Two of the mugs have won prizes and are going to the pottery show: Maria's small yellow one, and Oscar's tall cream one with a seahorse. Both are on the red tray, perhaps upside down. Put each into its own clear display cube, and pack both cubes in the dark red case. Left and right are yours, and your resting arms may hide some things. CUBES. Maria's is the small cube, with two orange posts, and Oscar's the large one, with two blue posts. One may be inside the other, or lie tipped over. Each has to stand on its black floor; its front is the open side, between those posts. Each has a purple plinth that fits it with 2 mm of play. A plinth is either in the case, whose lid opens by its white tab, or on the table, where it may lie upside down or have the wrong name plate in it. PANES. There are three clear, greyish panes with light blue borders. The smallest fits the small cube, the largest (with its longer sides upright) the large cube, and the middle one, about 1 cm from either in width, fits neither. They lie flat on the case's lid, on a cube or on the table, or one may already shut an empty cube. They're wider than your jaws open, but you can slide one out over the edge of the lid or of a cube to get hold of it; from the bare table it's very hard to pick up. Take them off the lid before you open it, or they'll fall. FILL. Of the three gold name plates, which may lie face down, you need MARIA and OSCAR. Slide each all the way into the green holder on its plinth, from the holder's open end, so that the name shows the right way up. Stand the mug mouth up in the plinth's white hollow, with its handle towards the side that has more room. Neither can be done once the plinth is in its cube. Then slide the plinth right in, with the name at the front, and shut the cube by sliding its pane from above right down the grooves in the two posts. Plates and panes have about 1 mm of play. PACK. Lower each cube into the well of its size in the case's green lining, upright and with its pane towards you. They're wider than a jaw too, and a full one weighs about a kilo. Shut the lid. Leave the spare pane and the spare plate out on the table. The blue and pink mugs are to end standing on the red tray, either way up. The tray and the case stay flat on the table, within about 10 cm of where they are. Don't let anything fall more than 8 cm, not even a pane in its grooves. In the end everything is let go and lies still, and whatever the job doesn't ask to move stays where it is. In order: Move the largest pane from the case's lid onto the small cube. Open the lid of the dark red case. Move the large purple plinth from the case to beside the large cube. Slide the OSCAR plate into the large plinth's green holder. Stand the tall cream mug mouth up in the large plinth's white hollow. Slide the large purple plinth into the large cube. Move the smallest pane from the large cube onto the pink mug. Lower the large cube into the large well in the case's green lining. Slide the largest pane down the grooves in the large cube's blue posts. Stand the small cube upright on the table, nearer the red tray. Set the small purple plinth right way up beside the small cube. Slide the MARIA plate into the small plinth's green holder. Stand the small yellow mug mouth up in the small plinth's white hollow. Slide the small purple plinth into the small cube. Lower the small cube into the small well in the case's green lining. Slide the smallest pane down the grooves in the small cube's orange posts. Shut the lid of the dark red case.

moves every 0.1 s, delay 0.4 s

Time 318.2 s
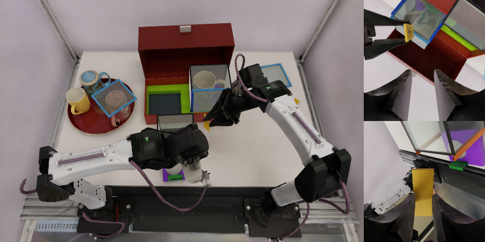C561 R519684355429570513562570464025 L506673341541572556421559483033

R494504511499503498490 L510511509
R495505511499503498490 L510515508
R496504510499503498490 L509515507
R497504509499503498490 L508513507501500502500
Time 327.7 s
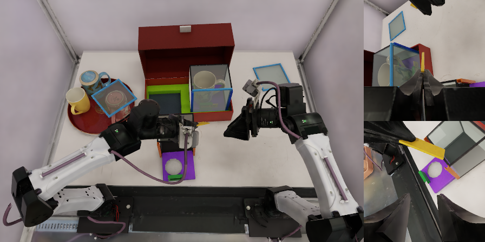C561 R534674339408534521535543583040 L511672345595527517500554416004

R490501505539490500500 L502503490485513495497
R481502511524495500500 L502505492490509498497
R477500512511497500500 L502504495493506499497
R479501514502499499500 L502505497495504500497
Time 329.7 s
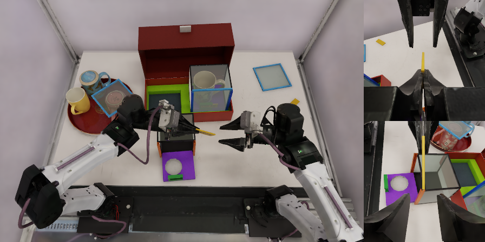C561 R528676337403518518514478596040 L511670339599506489488520403004

R490504507501503499500
R491505507
R490505506
R490507503498500500500
R491508503
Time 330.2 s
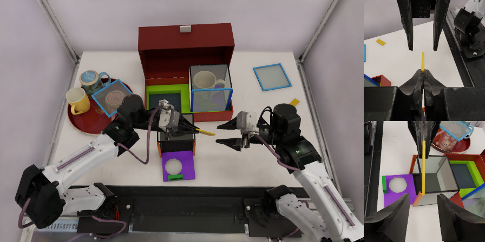C561 R526676338404519519514476596040 L511670339599506489488521403004

R492509501
R492509500498500499500
R495507500
R497506501
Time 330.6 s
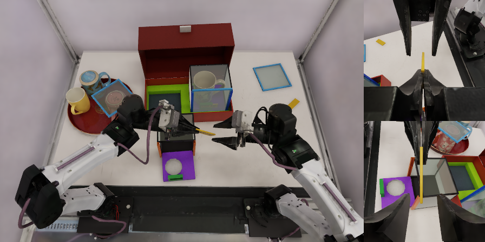C561 R523676339404518520515476596040 L511670339599506489488521403004

R499504501
R499504501
R499503500
R499503500
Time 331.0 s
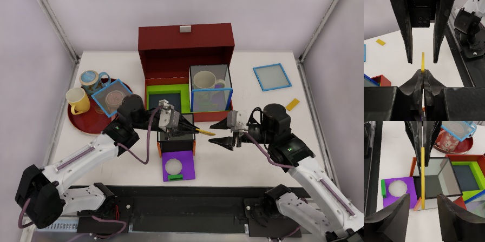C561 R521678339404520519515478596040 L511670339599506489488521403004

R499504500
R500504500
R500503500
hold
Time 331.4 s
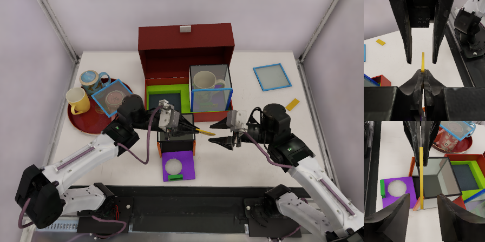C561 R521678339404520520515478596040 L511670339599506489488521403004

hold
R500500500500500500460
R500500500500500500460
R500500500500500500473
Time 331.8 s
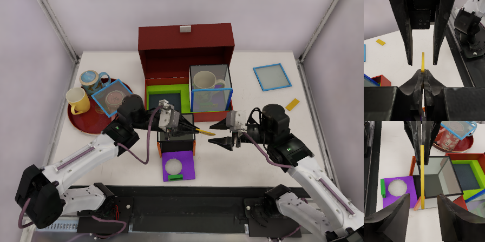C561 R521679339404520519515478596040 L511670339599506489488521403004

hold
hold
hold
hold
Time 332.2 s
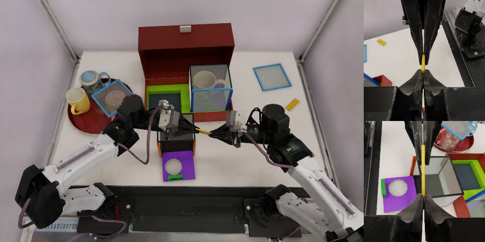C561 R521679339404520519515479597004 L511670340599506489488521403004

hold
hold
hold
L500499499500500500516
L500499500500500500516
L500499500500500500514
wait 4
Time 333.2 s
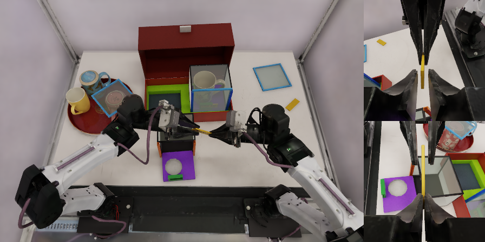C561 R521679339404520520515478596004 L511670340599506489488521403018

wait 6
L493500497499501501500
L487500494
L478499495499502502500
L473498494
L477501494499503501500
L481505494499503501500
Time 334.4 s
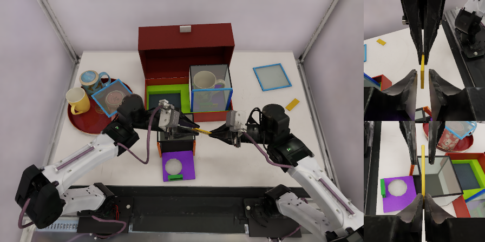C561 R521679339404521520515478596004 L510671340599507490488520403018

L484509494498504502500
L484511495498503502500
L486512495497503502500
L490512494498503502500
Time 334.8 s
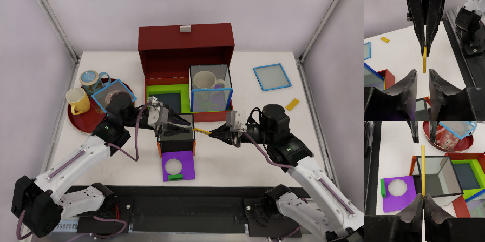C561 R521679339404521520515478596004 L503667341599506491490522403018

L491514495497502502500
L492514498497501502500
L491514501498500501500
L492514501
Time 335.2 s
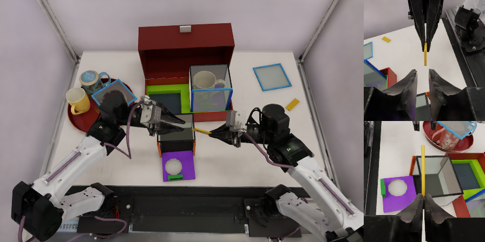C561 R521679339404521520515478596004 L499666341599506490489523403018

L494514499
L497512497
L499511496
L499511496
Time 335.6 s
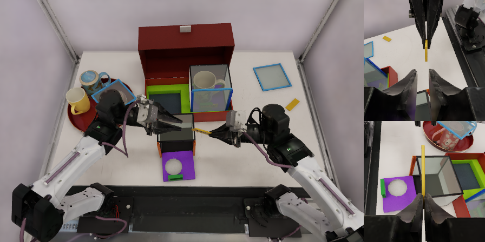C561 R521679339404521520515478596004 L497666342599506490489523403018

L499511496
L499511496
L499510497
L499505498
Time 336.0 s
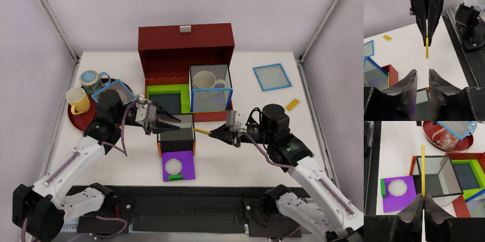C561 R521679339404521520515478596004 L496666342599506490489523403018

hold
hold
hold
L500504500494494502482
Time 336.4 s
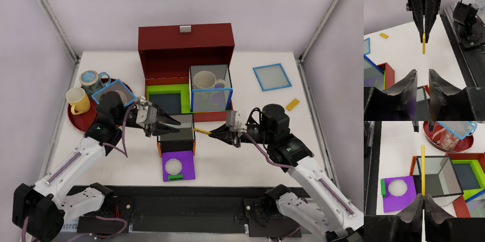C561 R521679339404520519515479597004 L496669342599507489488521403018

L500508501487489503482
R500501500 L498515499477483505489
R501502500 L496521498469478507500
R502514496498499495497 L495528496461474509500
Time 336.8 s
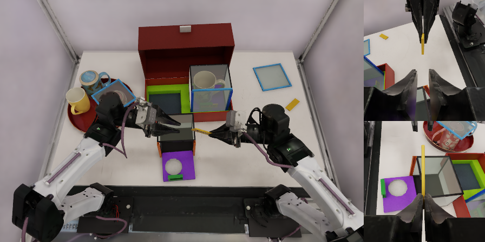C561 R521679339404520519515479597004 L496669341599506489488521403012

R504527492496498491497 L493532495457471510500
R506544488494497485497 L491534495455470511500
R507559484492497481497 L490536495453469511500
R509571483491497477497 L490532496454469510500
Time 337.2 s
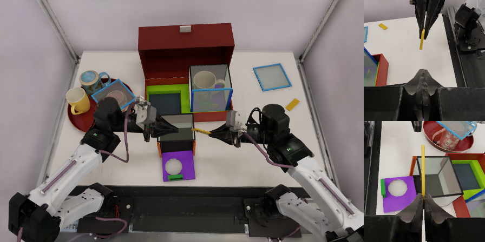C561 R521679339404520519515478596004 L495671340600508501500505400000

R510577482491498475497 L490527495455469509500
R511578483491498474497 L489527494456469509500
R511578483492498473497 L488527494457469509500
R509574486494498474497 L489528495458468510500
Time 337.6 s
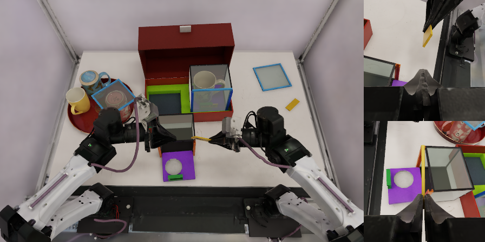C561 R521687336406530514508480598004 L493677337596519520525469408000

R507571489496498476497 L489528496459468510500
R504564491497499480497 L488531495460468510500
R500557493497500483497 L487534495460468510500
R493539498499502490497 L486538496460468510500
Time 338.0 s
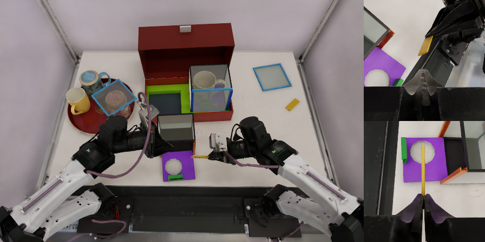C561 R521709329414551504498489599004 L490687333586539532550440438000

R487524502501503495497 L485541496461468511500
R482507507503504500497 L484544496461468511500
R478498510504504502497 L483548496461468511500
R483502506501504500497 L483551494460469511500
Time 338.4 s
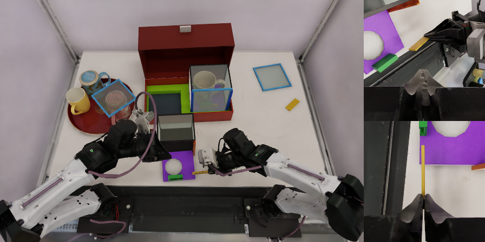C561 R522728323427568495491498600004 L486698331572560534568429482000

R487506501499503498497 L484551493460470511500
R491504502500504498497 L489550496463471509500
R494500504501504499497 L493548500467473506500
R496496507502504500497 L500545500477480504500
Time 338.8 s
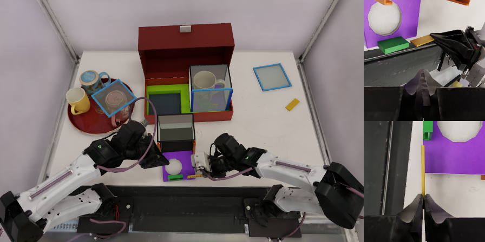C561 R517733322429570495490497599004 L482711329555579525572439533000

R498497507501504500497 L508539502487487502500
R499497506501503500497 L512531502496494500500
R499497506 L512527504
R499497505 L508523502501499500500
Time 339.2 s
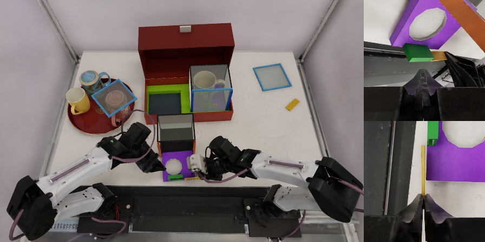C561 R515735321430571494490499600004 L478728328541591510562464570000

R499497504 L503522500501500501500
R498497503 L501515499500501502500
R498497503 L499510498500501503500
R498497502 L492510493498502506500
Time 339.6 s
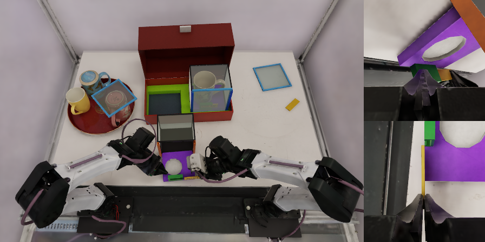C561 R515735322430571495492499600004 L480736328541591507558468575000

R498497501 L484515487496502510500
R499498501 L482515486495501510500
L481515485493500510500
L481515485493500510500
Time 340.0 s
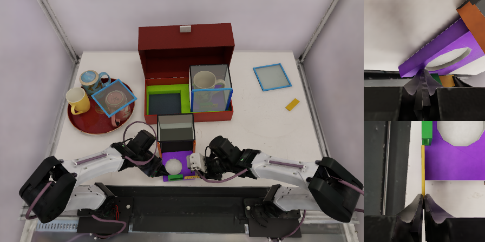C561 R515735322430571496493498600004 L480740328541591507557468575000

L482515485494500510500
L482515484494501510500
L482515484494501510500
L482515485494501510500
L482515484494501510500
L482514485494501510500
L483514485494500510500
R500502499 L482514486494500510500
R499503500 L482514486494500510500
R499503500 L482514486494500510500
R499503500 L482514486494500510500
R498501500 L482514486494500510500
R498500500 L482514486494500510500
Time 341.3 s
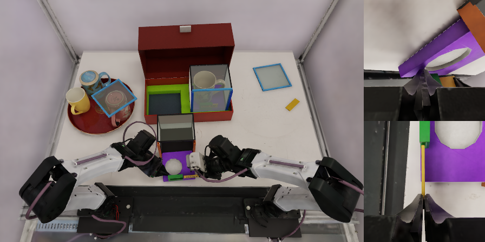C561 R514734323429571497493498600004 L480740328541591507557468576000

R498500500 L482514486494500510500
L482514486494500510500
L482514486494500510500
L482514486494500510500
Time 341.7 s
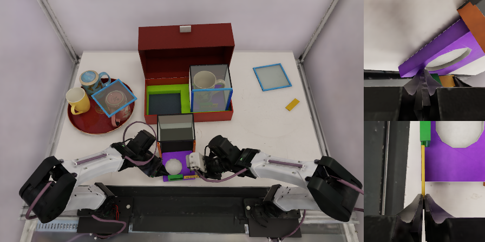C561 R514735323430571496493498600004 L480740328541591507557468576000

L482514486494500510500
L482514486494500510500
L482514486494500510500
R501502499 L482514486494500510500
L482514486494500510500
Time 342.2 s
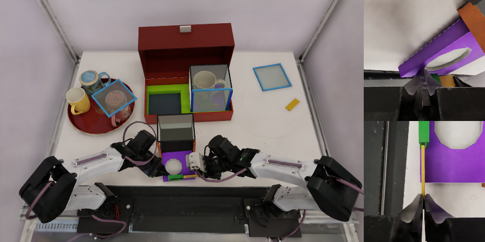C561 R514735323429571497493498600004 L480740328541591507557468576000

R498501499 L482514486494500509500
R495501498 L482514486494500510500
R494500498 L482514486494500510500
R495499500 L483514486494501510500
R496497501 L482514486494500510500
R496497501 L482514486494500510500
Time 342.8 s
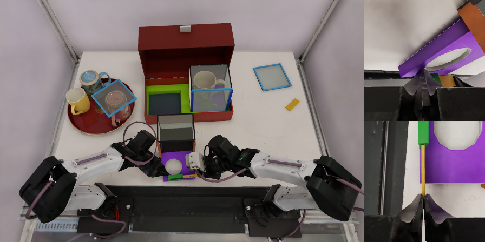C561 R514735323429571497493498600004 L480740328541591507557468576000

R496497501 L482514486494500509500
R496497501 L482514486494500509500
R496497501 L483514486494500510500
R497497502 L483514486494501510500
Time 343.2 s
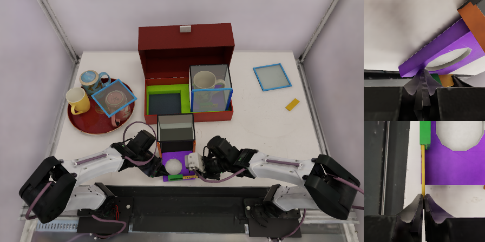C561 R513735323430571496493498600004 L480740328541591507557468576000

R497498502 L484514486494501509500
R497498502 L483514487494500509500
R500498502 L483514487494500509500
R503498501500500500497 L483514487494500509500
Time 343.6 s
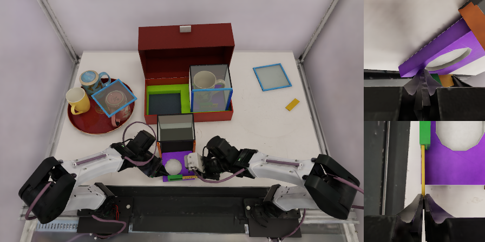C561 R513735322430571496493499600004 L480740328541591507557468576000

R505498501 L484514486494501509500
R505498501 L484514486494501509500
R505498500 L484514486494501509500
R504498500 L484514486494501509500
R504498500 L484514486494501509500
R504498500 L484514486494501509500
R505498500 L483514487494500509500
R504499500 L483514487494500509500
R504499499 L483514487494501509500
R502500498 L484514486494501509500
R502501497 L484514486494501509500
R501501498 L484514486494501509500
L484514486494501509500
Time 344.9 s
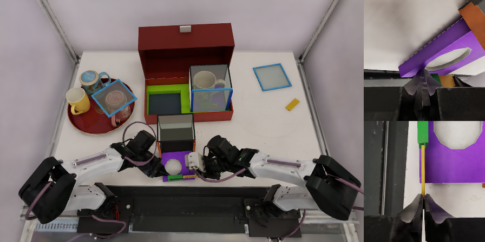C561 R514735323430571497494498600004 L480740328541591507557468576000

L484514486494501509500
L484514486494501509500
R499501501 L484514486494501509500
R498501502 L484514486494501509500
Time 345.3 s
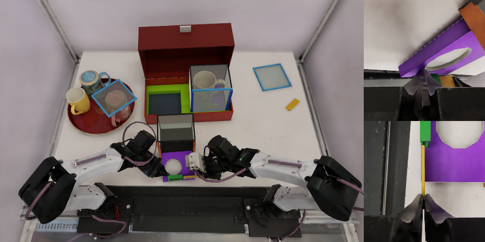C561 R514735322430571496493499600004 L480740328541591507557468576000

R498501502 L484514486494501509500
R498500502 L483514487494500509500
R498500502 L483514487494500509500
R498501501 L483514487494500509500
R498501501 L484514486494501509500
R498501501 L484514486494501509500
R498501501 L484514486494501509500
R498500501 L484514486494501509500
R498499502 L484514486494501509500
R498498502 L484514486494501509500
R498498501 L483514487494501509500
L483514487494501509500
L484514486494501509500
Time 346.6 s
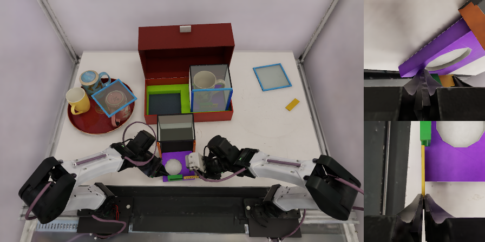C561 R514735322431572495493499600004 L480740328541591507557468576000

L484514486494501509500
R496499501 L484514486494501509500
R494498501 L484514486494501509500
R492498501 L484514486494501509500
R494498501 L484514486494501509500
R496498500 L484514487494501509500
R497498501 L484514486494501509500
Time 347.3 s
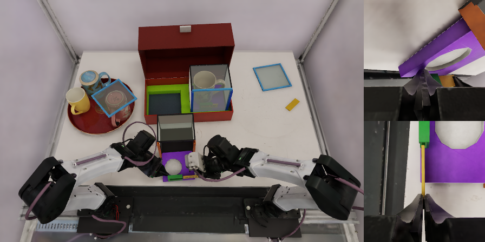C561 R513735323430571496493499600004 L480740328541591507557468576000

R498498501 L484514486494501509500
R498498501 L484514486494501509500
R498498501 L483514487494501509500
R498498501 L483514487494501509500
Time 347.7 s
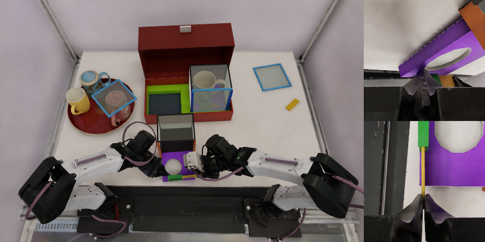C561 R512735323430572495492499600004 L480740328541591507557468576000

R498498501 L484514486494501509500
R498498501 L484514486494501509500
R499498502 L484514486494501509500
R499498502 L484514486494501509500
R499499502 L484514486494501509500
R499498502 L484514486494501509500
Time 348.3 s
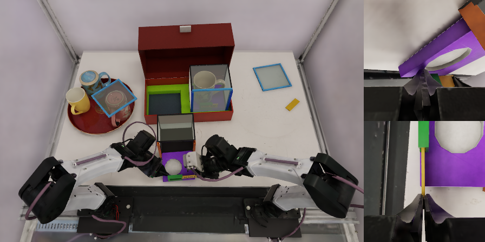C561 R512735323431572495493499600004 L480740328541591507557468576000

R499499502 L484514487494501509500
R499499502 L484514486494501509500
R499499501 L484514486494501509500
R499499501 L484514486494501509500
L483514487494501509500
L483514487494501509500
L484514486494501509500
L484514486494501509500
L484514486494501509500
L484514486494501509500
L484514486494501509500
L484514486494501509500
R496498501502500500497 L483514487494501509500
R493498500502501500497 L484514486494501509500
R493498501 L484514486494501509500
R491498501 L484514486494501509500
R490498500 L484514487494501509500
R488498500 L484514486494501509500
R489498500 L484514486494501509500
